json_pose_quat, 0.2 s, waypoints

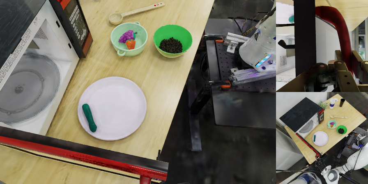R 443 569 153, 86 -35 -38, 38 92 3, 17. Camera 464 547 637, 4 -45 -89, -100 -8 0
{"arm": {"position": [0.443, 0.569, 0.153], "rotation": [0.547, 0.171, 0.814, -0.097], "gripper": 0.017}}

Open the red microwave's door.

{"arm": {"position": [0.449, 0.584, 0.153], "rotation": [0.542, 0.169, 0.814, -0.120], "gripper": 0.000}}
